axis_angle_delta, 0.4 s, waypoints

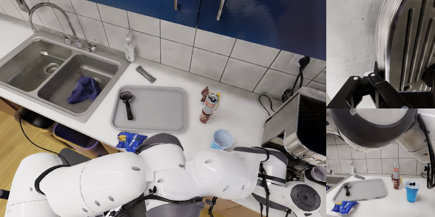R 395 -749 150, 30 -34 -89, 95 -2 33, 61. Camera 86 -300 1003, 49 21 -84, 39 -92 0

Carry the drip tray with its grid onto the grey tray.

position: -4.9 1.2 2.0; rotation: -0.39 -0.50 0.77 1.4; gripper: 2.1
